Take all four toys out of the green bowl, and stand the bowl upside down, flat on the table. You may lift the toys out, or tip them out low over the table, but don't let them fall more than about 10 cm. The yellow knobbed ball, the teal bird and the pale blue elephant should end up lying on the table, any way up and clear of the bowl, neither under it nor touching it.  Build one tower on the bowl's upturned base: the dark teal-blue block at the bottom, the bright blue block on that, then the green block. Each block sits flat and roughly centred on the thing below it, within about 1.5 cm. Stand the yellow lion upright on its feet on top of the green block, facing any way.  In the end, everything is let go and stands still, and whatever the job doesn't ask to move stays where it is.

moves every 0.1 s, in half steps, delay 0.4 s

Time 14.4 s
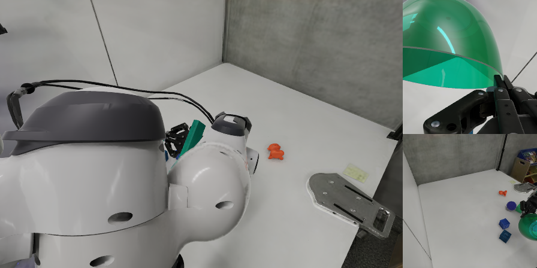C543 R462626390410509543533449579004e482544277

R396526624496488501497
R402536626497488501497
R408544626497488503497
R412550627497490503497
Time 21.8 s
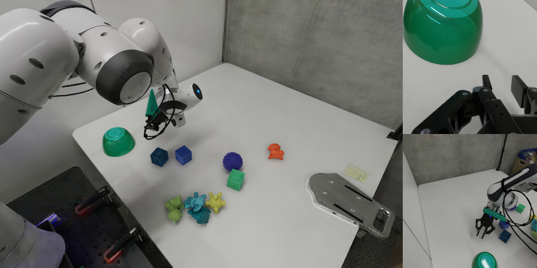C543 R436662440430569520504476597033e454534345

R558454355460544434516
R558460363464544438526
R555468371466542438518
R536494404478530457510
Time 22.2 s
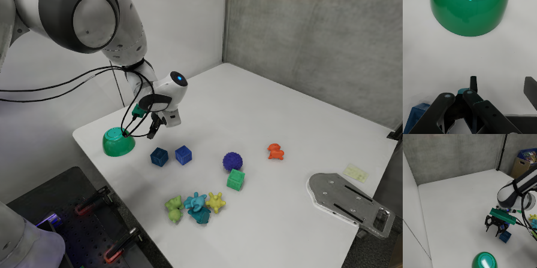C543 R446660422459590516519491598061e443513342

R517516436487520475500
R506516462495510490500
R511510474497506495500
R514502482
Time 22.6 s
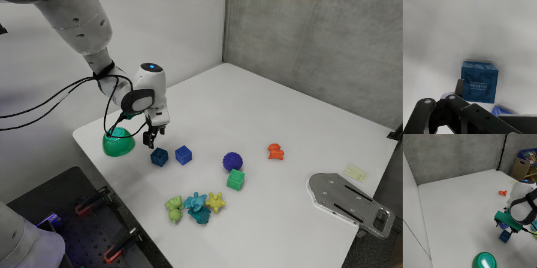C543 R455658405492600503537500593088e426502344

R511498485
R506496487
R504496487
R504496489
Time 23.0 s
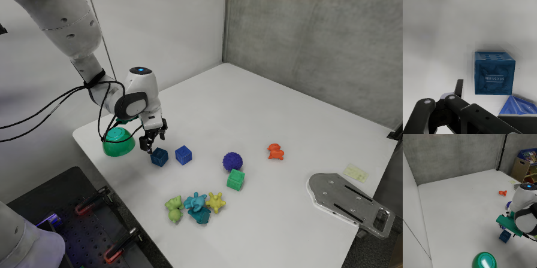C543 R456660401499600500542500591088e420502346

R501496490
R497496495
R496494499
R496494501
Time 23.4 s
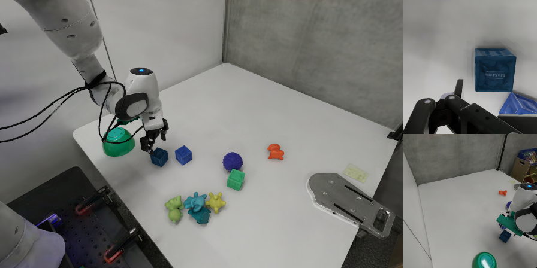C543 R457660400500600500543500590088e420502346

R498494499
R498494499
R501496498
hold
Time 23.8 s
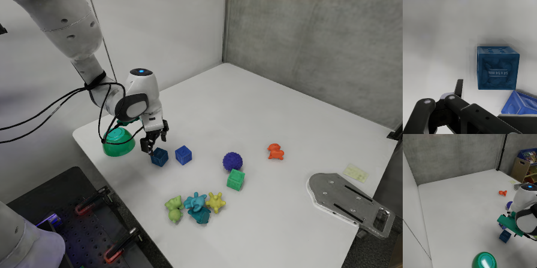C543 R457660399500600500543500590088e420502346

hold
hold
hold
R501526509
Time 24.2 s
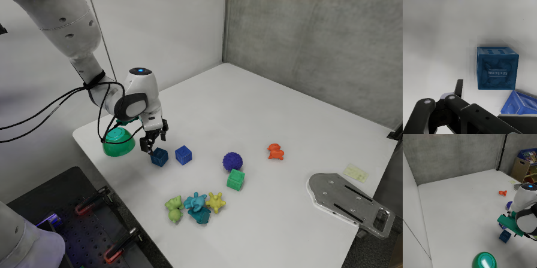C543 R457660399500600500543500590088e420502345

R505552518
R504580520
R504602520
R506596521
R506582519
R506556515
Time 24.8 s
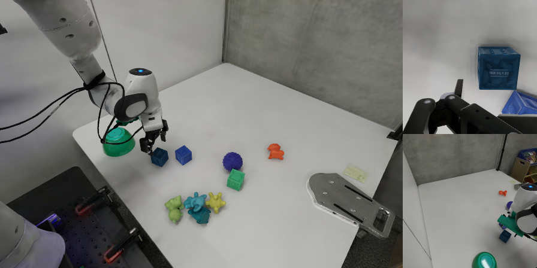C543 R457661399500600499543500590088e420503346

R501534511
R499522510503504503500
R498516512503504503500
R500516513
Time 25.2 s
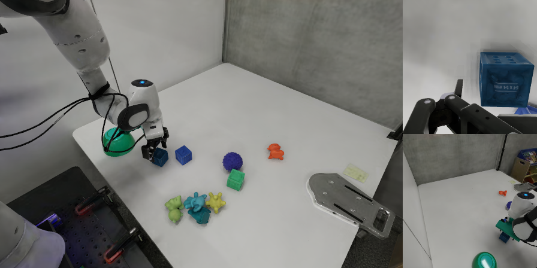C543 R456671399501600498543501590088e422510351

R500516513
R500516513503502503460
R500516513503502503460
R501516511503500503460
